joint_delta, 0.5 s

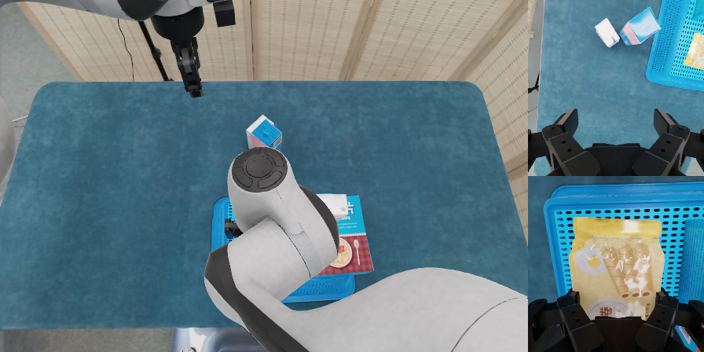R joints 54 -7 -22 -150 -2 141 -11, 348 -22 147, -5 0 -100, 0 -100 0, 69. L joints -12 11 -3 -93 2 103 18, 597 94 375, 0 2 -100, -98 -20 0, 85. Camera 209 -27 830, 38 0 -92, -1 -100 0

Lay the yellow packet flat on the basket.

R504532499500520541488459 L500500500500500500500501
